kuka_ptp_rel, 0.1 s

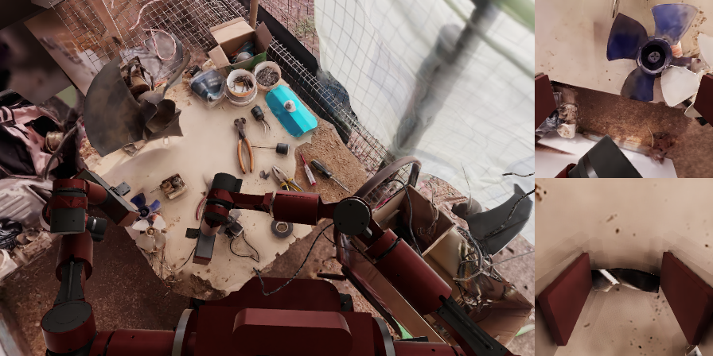R joints 6 134 -23 -41 117 62 -5, 296 230 15, -2 25 -97, 100 -8 -4, 45. L joints -136 -66 115 -146 -76 146 -44, 364 438 145, 21 1 -98, -62 -77 -14, 92. Camera 43 43 1106, 40 0 -92, 4 -100 2

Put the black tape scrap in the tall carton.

R: PTP_REL {A1 0.13, A2 0.04, A3 0.01, A4 -0.26, A5 0.00, A6 -0.11, A7 0.30}
R: GRIP(43.7)
